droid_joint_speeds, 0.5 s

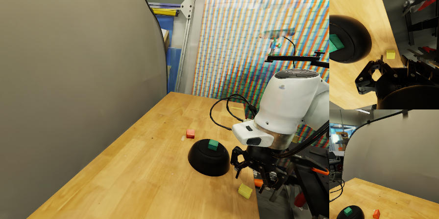R joints 5 23 -2 -158 -21 182 -47, 357 57 55, 0 0 -100, -95 32 0, 61. Camera 459 462 463, 40 -80 -45, -89 -46 3

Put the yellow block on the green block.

[0.06, 0.15, -0.05, 0.06, 0.00, 0.09, 0.01, 0.26]
